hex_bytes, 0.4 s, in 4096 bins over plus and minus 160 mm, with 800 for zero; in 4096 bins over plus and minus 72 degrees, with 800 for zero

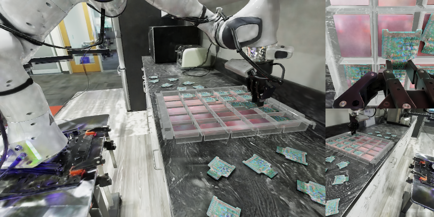R 360 267 559, 19 98 2, -11 0 99, 29. Camera 324, -2 45 89, 100 3 0

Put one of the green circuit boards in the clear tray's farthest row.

8807E791F8007FE7F9FFC
